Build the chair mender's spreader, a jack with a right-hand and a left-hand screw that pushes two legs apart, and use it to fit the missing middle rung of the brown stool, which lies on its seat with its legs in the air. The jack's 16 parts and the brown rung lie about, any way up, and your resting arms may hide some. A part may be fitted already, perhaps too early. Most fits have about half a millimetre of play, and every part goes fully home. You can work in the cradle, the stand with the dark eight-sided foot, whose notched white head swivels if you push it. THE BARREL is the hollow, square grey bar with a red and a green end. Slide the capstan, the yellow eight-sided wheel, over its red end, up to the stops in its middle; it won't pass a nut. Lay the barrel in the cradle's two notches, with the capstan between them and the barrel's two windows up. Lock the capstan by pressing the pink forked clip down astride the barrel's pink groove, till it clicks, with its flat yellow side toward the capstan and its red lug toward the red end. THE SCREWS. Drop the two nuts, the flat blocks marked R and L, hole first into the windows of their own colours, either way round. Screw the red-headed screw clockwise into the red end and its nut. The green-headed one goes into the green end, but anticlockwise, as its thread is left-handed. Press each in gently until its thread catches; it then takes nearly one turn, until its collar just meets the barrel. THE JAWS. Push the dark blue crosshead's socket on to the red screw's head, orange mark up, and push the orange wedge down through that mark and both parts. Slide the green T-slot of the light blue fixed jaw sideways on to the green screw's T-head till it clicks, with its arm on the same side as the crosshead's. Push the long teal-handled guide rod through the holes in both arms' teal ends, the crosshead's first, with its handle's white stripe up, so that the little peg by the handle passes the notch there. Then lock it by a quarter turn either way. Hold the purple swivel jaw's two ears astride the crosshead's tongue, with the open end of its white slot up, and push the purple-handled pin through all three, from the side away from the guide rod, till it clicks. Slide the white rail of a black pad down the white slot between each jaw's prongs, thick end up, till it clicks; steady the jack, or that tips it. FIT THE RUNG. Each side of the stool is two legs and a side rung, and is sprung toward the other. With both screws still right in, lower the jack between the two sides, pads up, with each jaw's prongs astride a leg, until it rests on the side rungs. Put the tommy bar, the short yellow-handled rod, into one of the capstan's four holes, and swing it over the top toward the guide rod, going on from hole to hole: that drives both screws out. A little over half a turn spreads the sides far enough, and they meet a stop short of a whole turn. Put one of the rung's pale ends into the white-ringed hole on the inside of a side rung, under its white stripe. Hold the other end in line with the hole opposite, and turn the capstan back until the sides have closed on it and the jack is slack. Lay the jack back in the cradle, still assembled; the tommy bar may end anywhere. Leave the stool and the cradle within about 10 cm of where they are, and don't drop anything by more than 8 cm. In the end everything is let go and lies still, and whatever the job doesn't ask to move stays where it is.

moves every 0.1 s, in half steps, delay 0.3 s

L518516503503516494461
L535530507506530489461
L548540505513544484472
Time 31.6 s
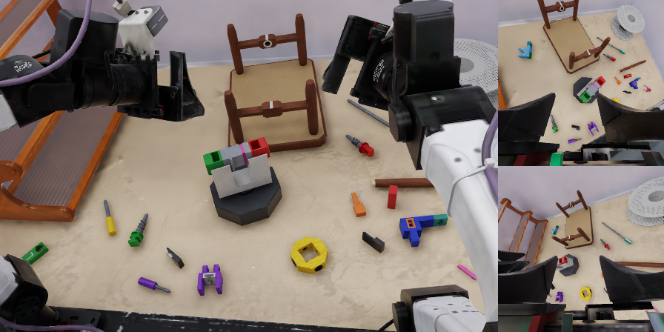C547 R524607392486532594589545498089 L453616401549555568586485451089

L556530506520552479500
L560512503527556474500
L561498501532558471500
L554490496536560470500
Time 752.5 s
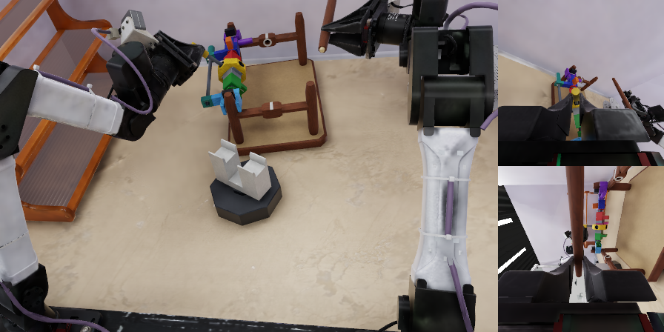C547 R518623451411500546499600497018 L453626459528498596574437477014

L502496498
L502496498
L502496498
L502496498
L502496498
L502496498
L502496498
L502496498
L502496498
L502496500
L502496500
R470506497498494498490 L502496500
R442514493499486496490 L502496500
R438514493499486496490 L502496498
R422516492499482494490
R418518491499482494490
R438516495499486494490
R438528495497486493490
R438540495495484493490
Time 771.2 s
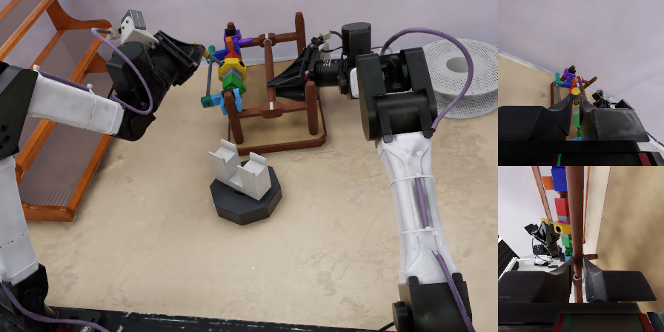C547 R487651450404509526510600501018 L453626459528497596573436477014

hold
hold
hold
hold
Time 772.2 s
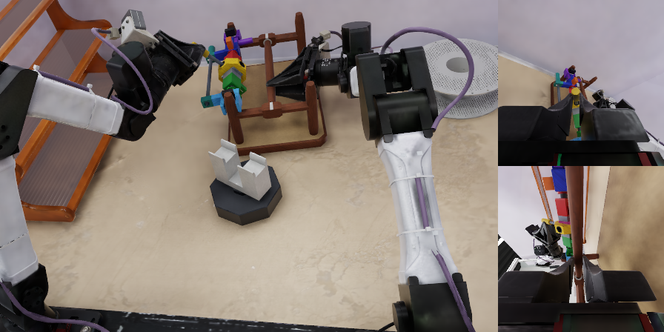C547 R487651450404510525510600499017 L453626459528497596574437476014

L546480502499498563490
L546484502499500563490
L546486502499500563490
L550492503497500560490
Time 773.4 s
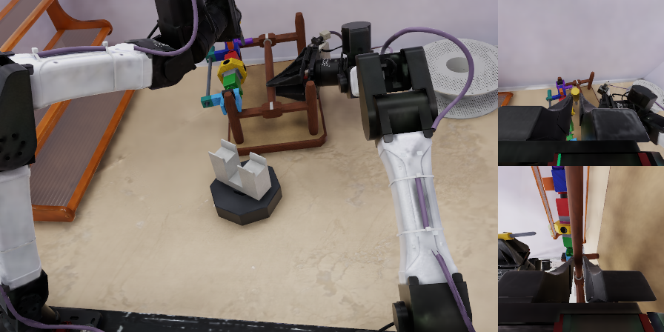C547 R487651449404510525510600499017 L477609457528509596596499472014

L502598511486486589490
L500600512484484589490
L494602511484484585490
L486596512484486574490
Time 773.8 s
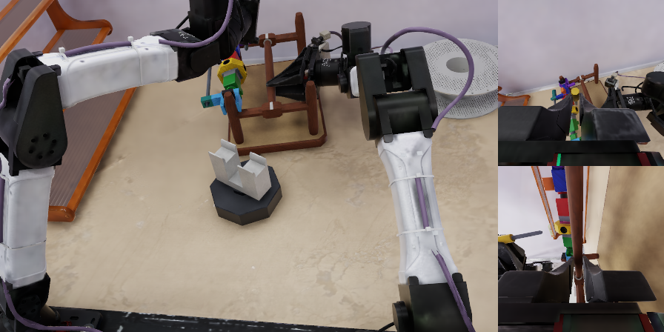C547 R487651449404510525510600499017 L483613458523516596593525474014

L472586507485488560490
L466574508485488546490
L459560511488488530490
L459554513490488519490
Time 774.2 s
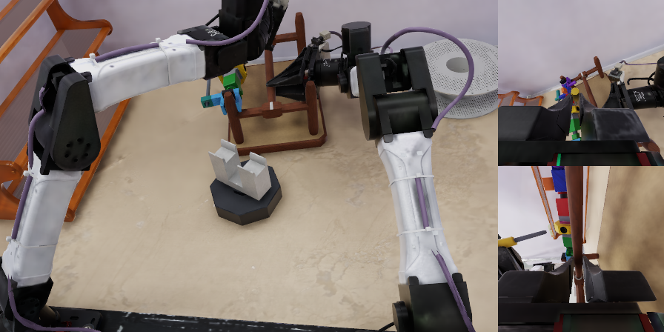C547 R487651449404510525510600499017 L488617458516522596585547475014

L455550514490490512490
L457550510490490510490
L453540510490492500490
L449518511494492491490
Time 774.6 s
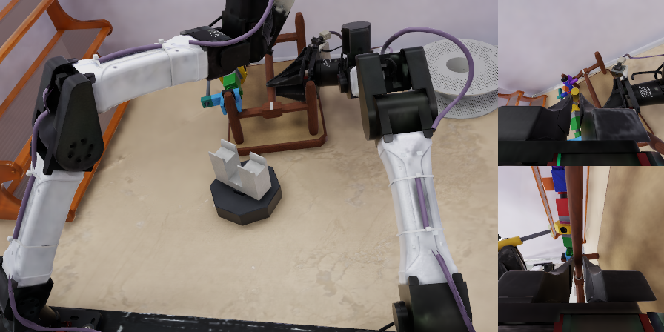C547 R487651449404510525510600499017 L487619458514524596582551475014

L453504510496492491490
L457498512497490495490
L463506514497490504490
L468520510495492507490
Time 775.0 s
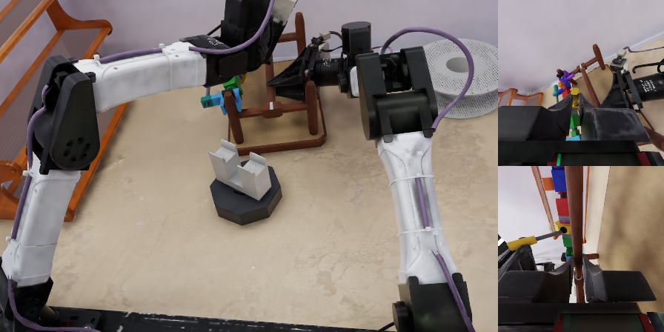C547 R487651449404510525510600499017 L485624458516526595584547473014

L470526509494492511490
L468528508494492511490
L470526509494492511490
L475522505494494511490
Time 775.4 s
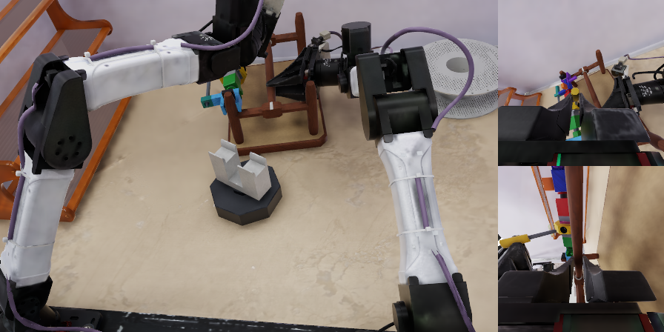C547 R487651449404510525510600499017 L484621458516524596587543475014

L479520502494494511490
L479520502494494511490
L481520503494494509490
L481520503494494509490
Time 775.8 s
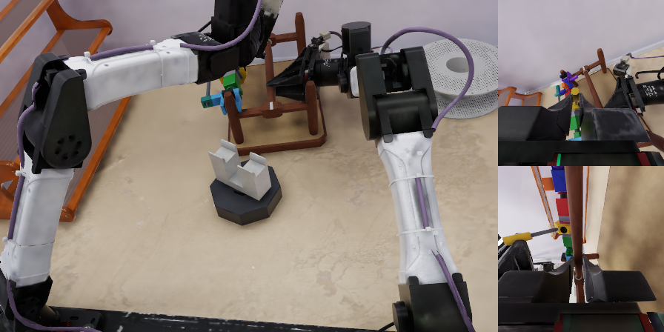C547 R487651449404510525510600499017 L483621459515524596587543475014

L481518503494494509490
L481518503494494509490
L483516503496494509490
L483514503497496508490
L492504501497496508490
L500494498497496508490
L505486497497496508490
L511482498497496506490
L520480500
L533480500
L524480502504508476490
L514478503506510458490
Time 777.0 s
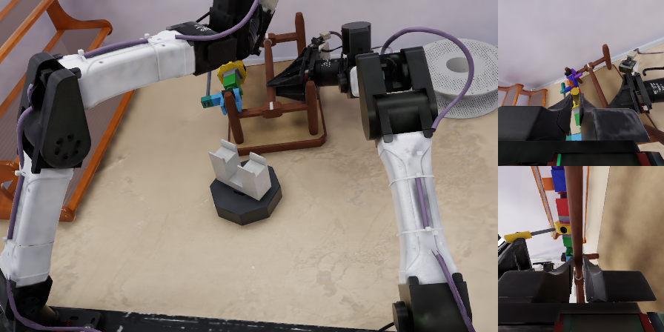C547 R487651449404510525510600499017 L479619458510529595585548477014

L497476504509512441490
L491450502514512425490
L498444500516516415490
L513434498521516410490
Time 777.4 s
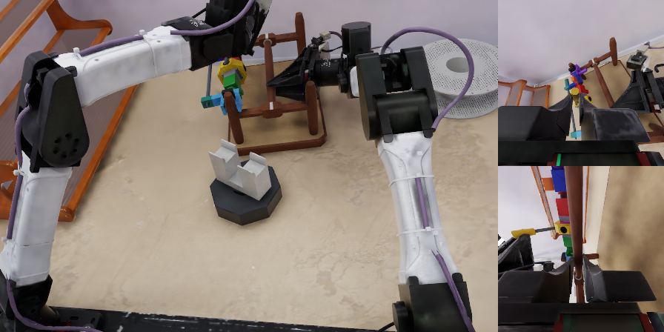C547 R487651449404510525510600499017 L474620459506532595585547479014

L525424496524518411490
L533418498526518415490
L539416499526520423490
L549420501525520440490
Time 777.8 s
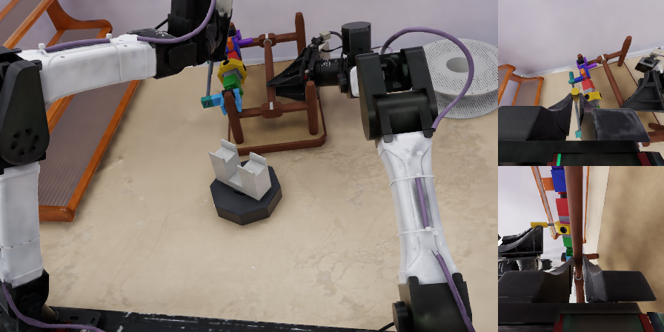C547 R487651449404510525510600499017 L462624459509533594595526482014

L551426499526520446490
L553432498525520452490
L548438495523518453490
L542436495523518453490
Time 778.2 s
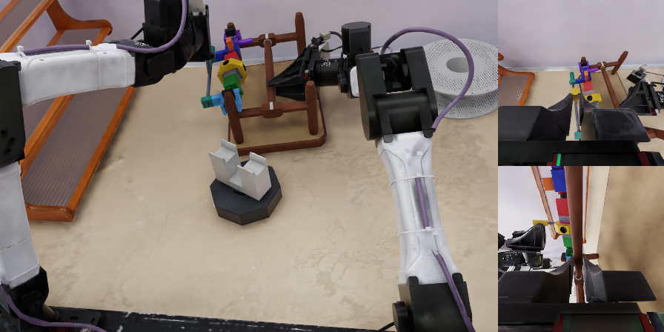C547 R487651449404510525510600499017 L458622459514528595599504484014

L539432497525516454490
L537430497525518454490
L543426496526518460490
L549424497525518466490
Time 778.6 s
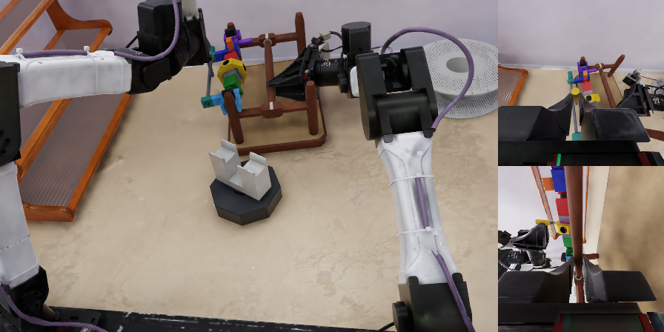C547 R487651449404510525510600499017 L456624459516526595599494485014

L556422496524518470490
L556424494523518472490
L554426494523518474490
L554426494523518476490
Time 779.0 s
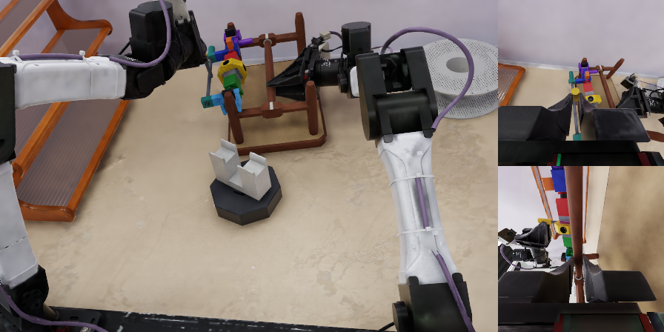C547 R487651449404510525510600499017 L454625459517523596598487485014

L548430495522516478490
L537440497519512483490
L529454497517508487490
L518468501512504492490
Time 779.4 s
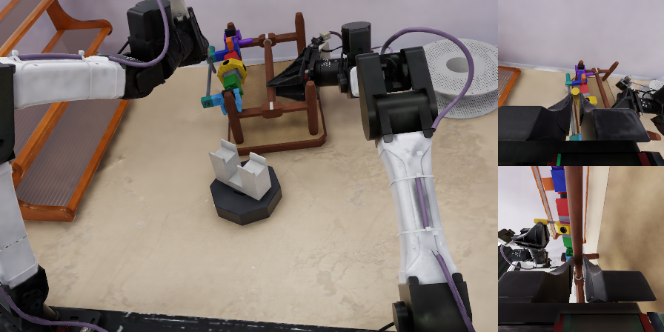C547 R487651449404510525510600499017 L456622459521520596597483483014

L512480502507502495490
L503490505
L497498506
L497500506
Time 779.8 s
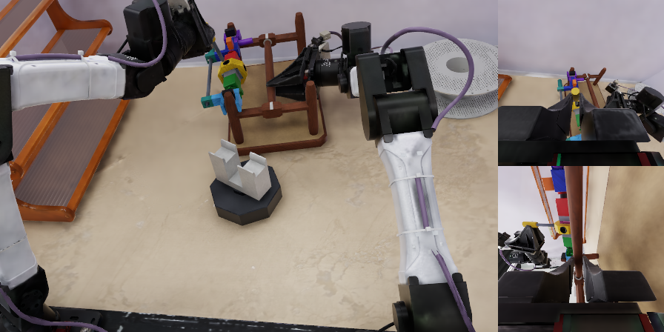C547 R487651449404510526510600499017 L461616459526512596595478477014

L497500506
L495500503
L497502504
L497500504
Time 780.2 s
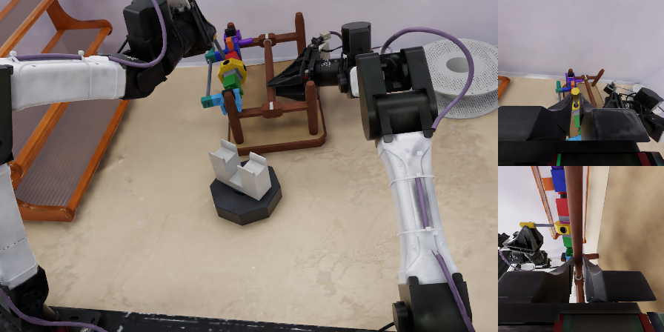C547 R487651449404510526510600499017 L461615459527511596594478476014

L497502504
L497502504
L498506502
L498508502
L498508500
L498508502
L500508500
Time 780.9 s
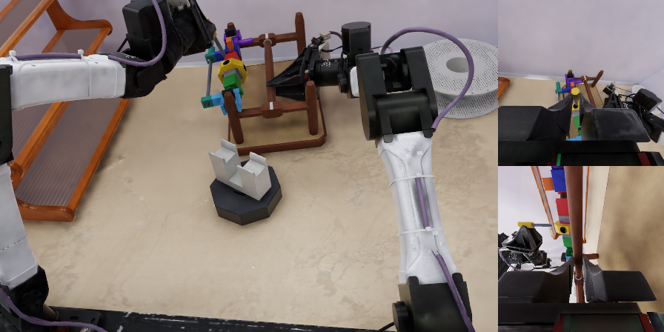C547 R487651449404510526510600499017 L461614459527510596594477476014

L500512500
L500518500
L498522500
L500526500496500501490
L504530499
L509534496496502501490
L507534497
L507540497
L509546498
L509548498
L511552498
L511554496
L511554496
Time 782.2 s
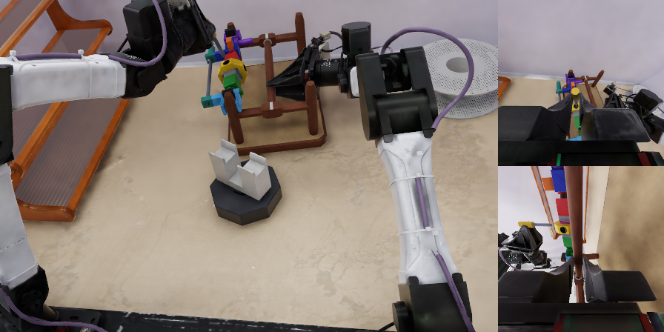C547 R487651449404510526510600499017 L461615459526511596595478477014

L509550494
L507546493
L505542493
L503540494
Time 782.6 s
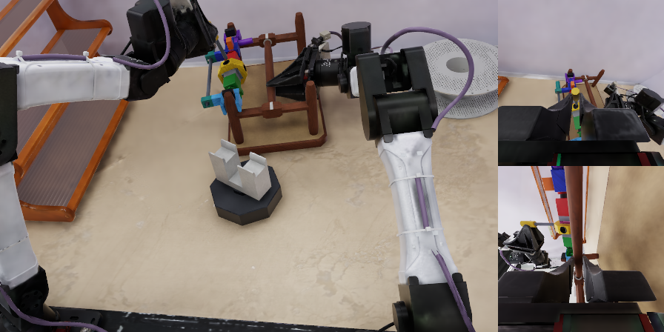C547 R487651449404510526510600499017 L462617460526511596595478476014

L505540493
L505538495
L505536495
L505536497493502503490
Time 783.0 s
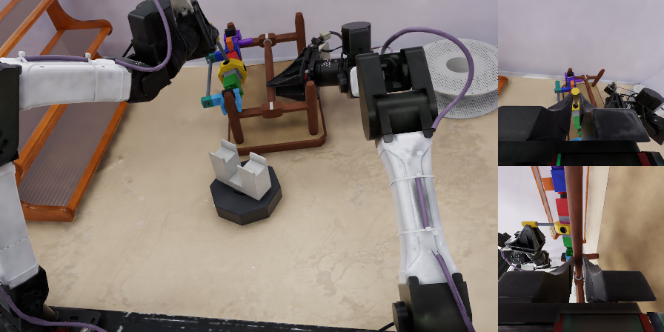C547 R487651449404510526510600499017 L462618459526510596594477476014

L503534494493504505490
L500500500500500500490
hold
hold
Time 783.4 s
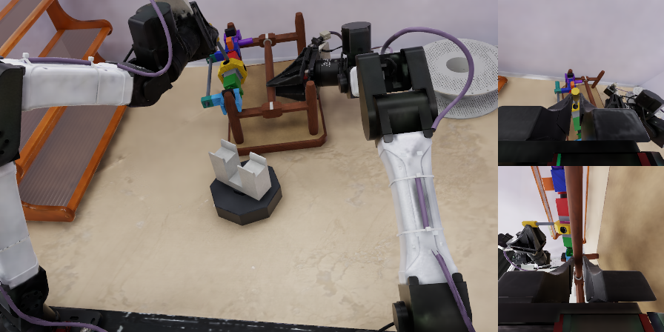C547 R487651450404510526510600499017 L462618460525507596594476477014

hold
L496496501
L491492502
L492494501495500503490
L491492496488504508490
L490494498488502508490
L491496496491502506490
L491496494493504507490
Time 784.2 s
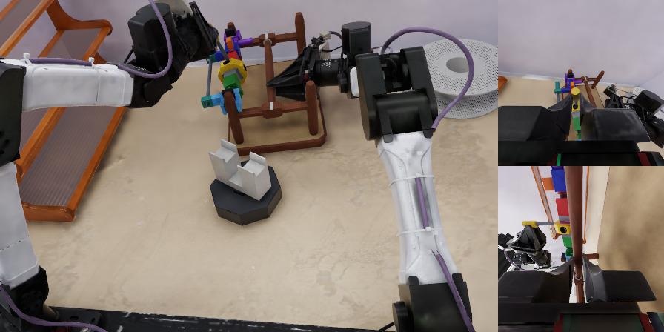C547 R487651450404510526510600499017 L462618460525507596594476477014

L491496494493504505490
L491496496493504505490
L491494494493504505490
L493494495493504505490
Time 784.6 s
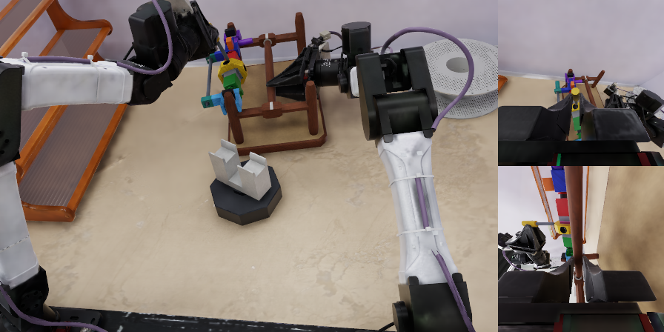C547 R487651450404510526510600499017 L462618460525509596594476477014

L495492493495504505490
L497492493497502506490
L496482499
L496478501
L494478501
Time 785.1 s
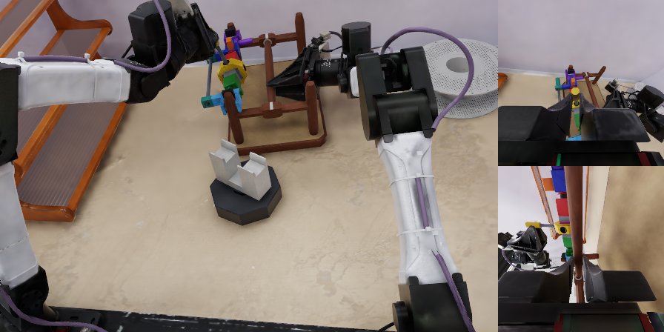C547 R487651450404510526510600499017 L462620459527514595594477476014

L496478501
L496478501
L496478501505498497490
L496480501505498497490
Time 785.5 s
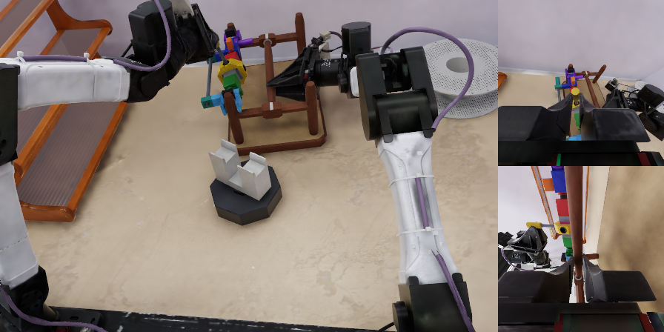C547 R487651449404510526510600499017 L462620459527515595594478476014

L497480504505498497490
L499480506507498497490
L501484506507498497490
L503486507507498497490
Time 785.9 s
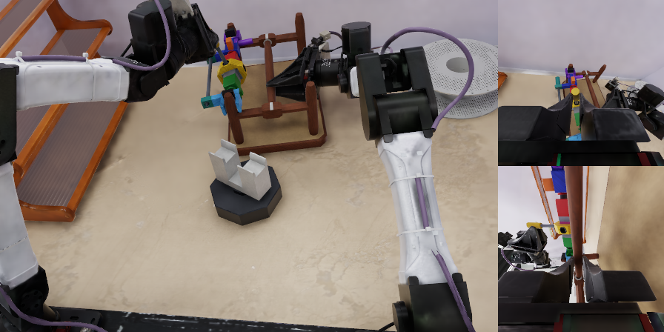C547 R487651449404510525510600499017 L462620458528515595595478476014

L507490505505500497490
L509492504505500497490
L509494506505500497490
L507496507507500497490
L505496507507498497490
L505496507505498497490
L505496507505498497490
L505496507505498497490
L505496507507498497490
L505496507505498497490
L505496507505498497490
L505496507
L505498507
L505500505
L505504505
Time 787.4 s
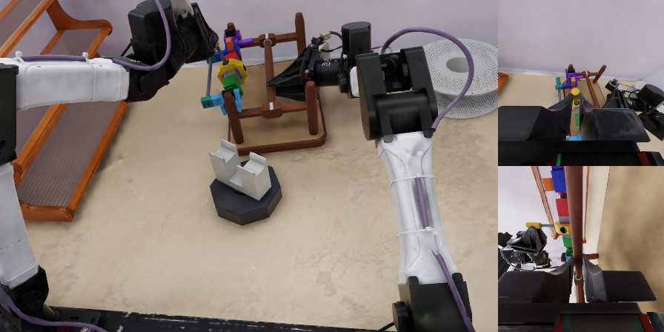C547 R487651449404510525510600499017 L462619458527514595595478476014

L506508503
L506508501
L506508501
L504508501
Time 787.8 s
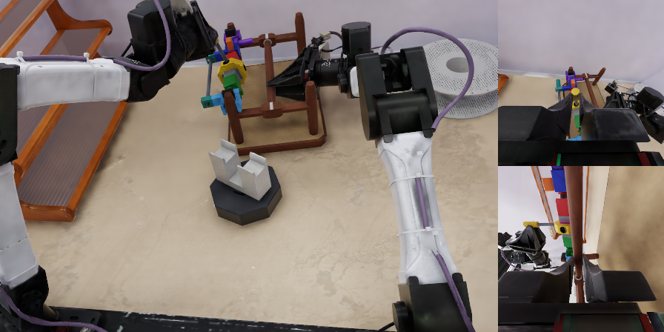C547 R487651449404510526510600499017 L462618459526512596595477477014

L504508501
L504508499
L504508499
L502508498
L496508499496504497490
L488508498495506493490
L490510498495506493490
L497512495495508493490
L499514492495506495490
L504516491495506495490
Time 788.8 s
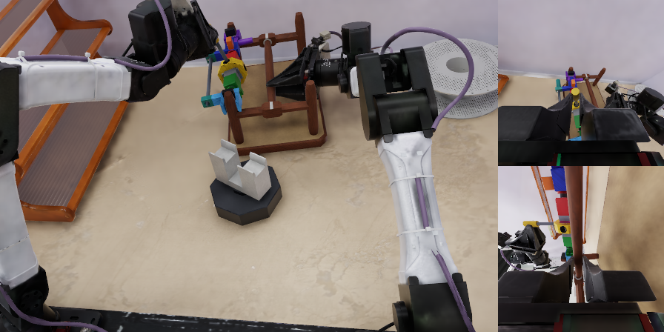C547 R487651450404510526510600499017 L462618460526512596595477477014

L504518491495506495490
L504520491495506495490
L501524492495504495490
L503526492495504495490
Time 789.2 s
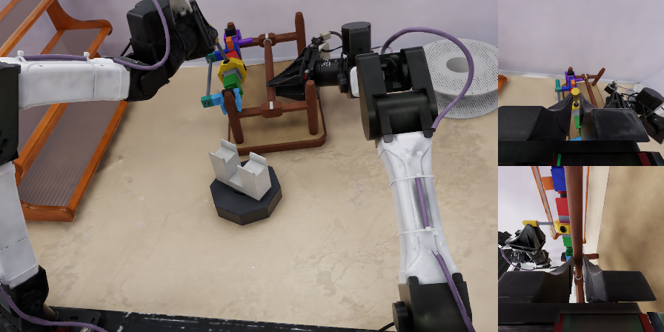C547 R487651450404510526510600499017 L462618460527512596594477476014

L503528492495504495490
L503532492495504495490
L501532492494504497490
L501534492494504497490
L501534492494504497490
L501534492494504497490
L501534492492504499490
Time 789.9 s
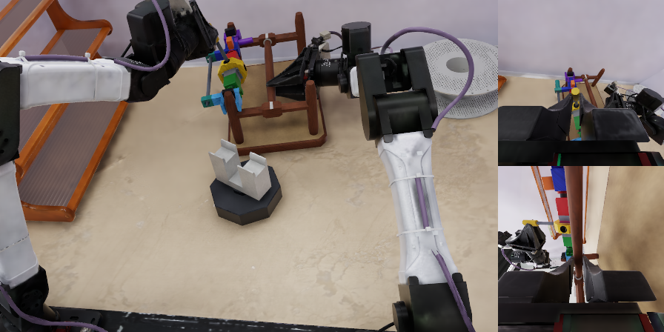C547 R487651450404510526510600499017 L462618460527511596594476476014

L502534490492504499490
L502534490492504499490
L502534490492504499490
L502534490492504499490
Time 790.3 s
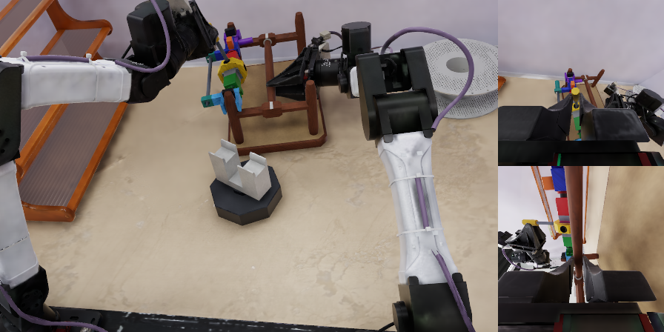C547 R487651450404510526510600499017 L462618460527510596594476476014

L502534490490504500490
L502534490490504500490
L498526491490504500490
L491518492490504500490
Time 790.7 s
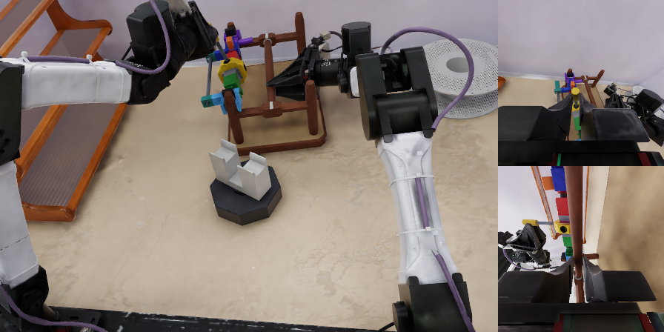C547 R487651450404510526510600499017 L462618460527509596594475476014

L489510492489504502490
L490502490491504502490
L490500488491504502490
L490496488491502504490
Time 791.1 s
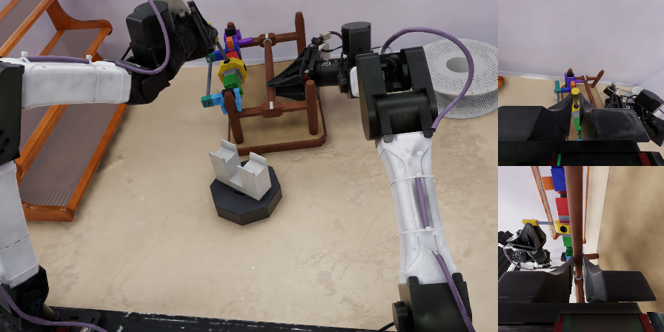C547 R487651450404510526510600499017 L462618461527509596593474476014

L490496488491502504490
L490496486491502504490
L490496488491502504490
L490496488493502505490
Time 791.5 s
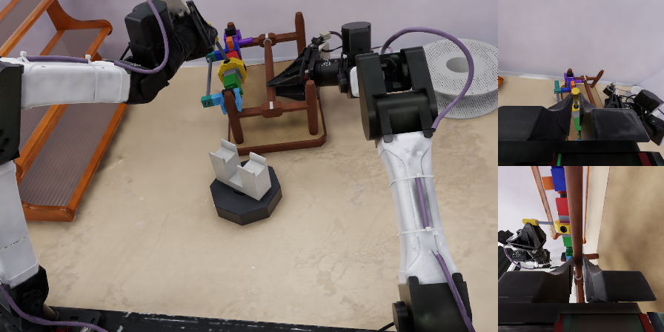C547 R487651450404510526510600499017 L461618461528509596593473475014

L490496488493502505490
L490496488493502507490
L490494490493500505490
L489480492
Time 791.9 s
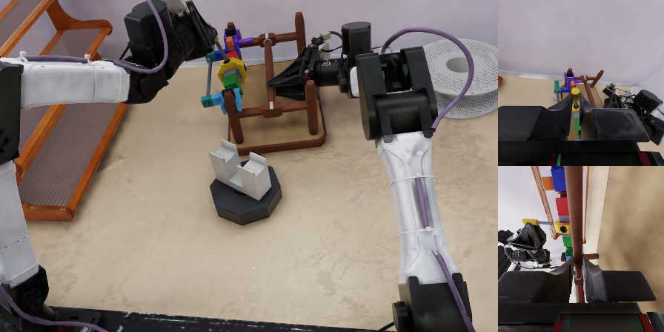C547 R487651450404510526510600499017 L461618461528510595593473475014

L489480494
L491482496
L492484499
L496486501
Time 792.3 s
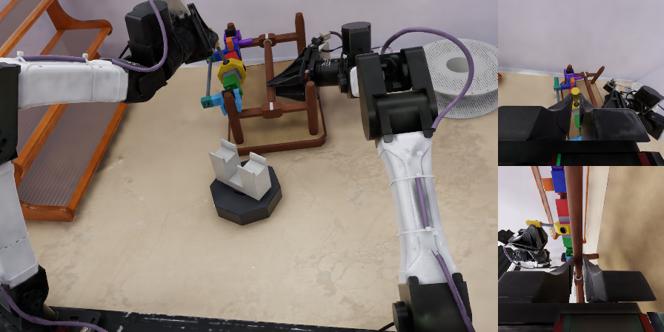C547 R487651449404510525510600499017 L461620459530514594593473475014

L495490503
L495490503
L497490504
L499492504
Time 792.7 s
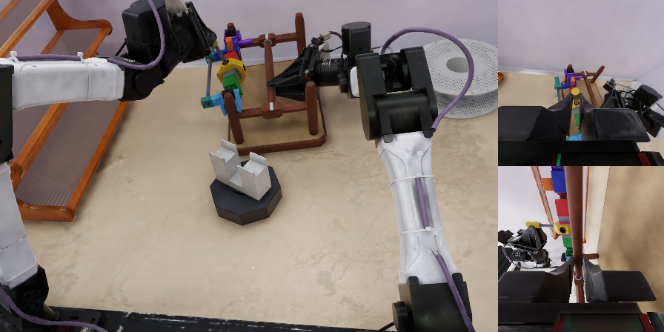C547 R487651449404510525510600499017 L461619459530515594593474475014

L499494504
L501496506
L501496506
L501496506
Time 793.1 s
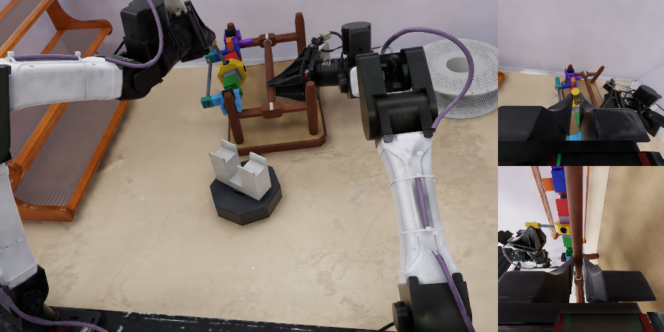C547 R487651449404510525510600499017 L460618458530515594593474475014

L501498506
L503498505
L503498505
L504498503
L504500503
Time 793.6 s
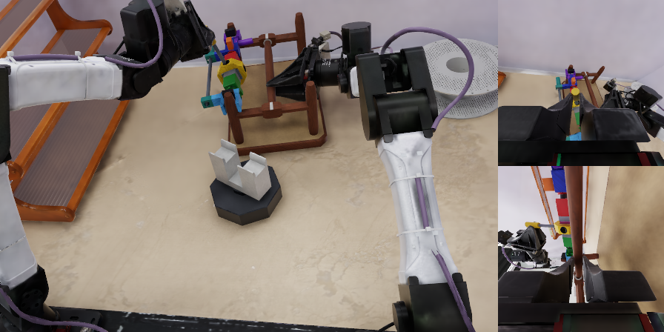C547 R487651449404510526510600499017 L460618458529515595593474475014

L504504503
L502508502
L502508502
L502510500
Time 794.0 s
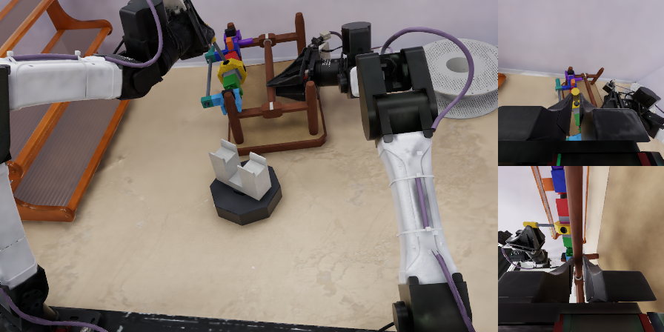C547 R487651450404510526510600499017 L460617459529513595593474475014

L502512500
L500512500
L500510500
L500508500
L500504500
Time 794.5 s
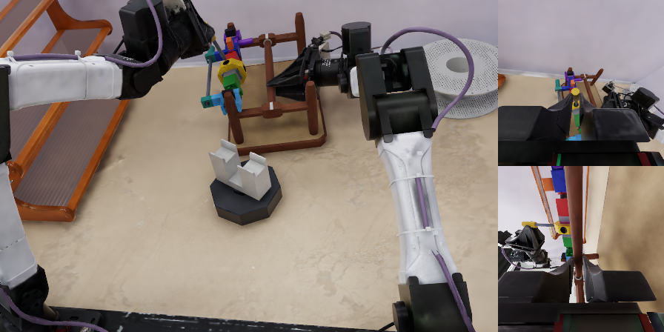C547 R487651450404510526510600499017 L460617459529513595593473475014

L500504500
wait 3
L505504497499502504490
L509506494499504506490
L509508496499504506490
L507510497497504506490
L507512497
